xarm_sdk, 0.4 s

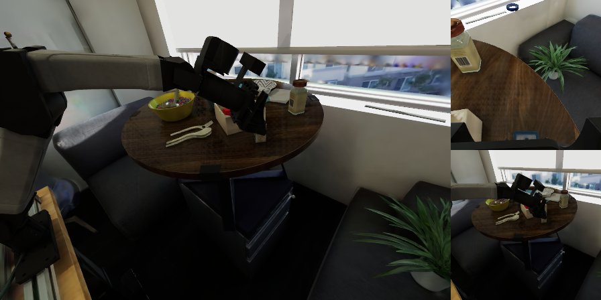R 559 -281 43, 67 -49 -56, -60 -80 0, 47. Camera 206 -526 299, 53 60 -60, 68 -72 -11
arm.set_servo_cartesian([559.3, -281.3, 42.7, 179.8, -56.0, -36.4])
arm.set_gripper_position(543)

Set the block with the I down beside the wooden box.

arm.set_servo_cartesian([560.5, -281.9, 46.0, 179.9, -56.5, -36.6])
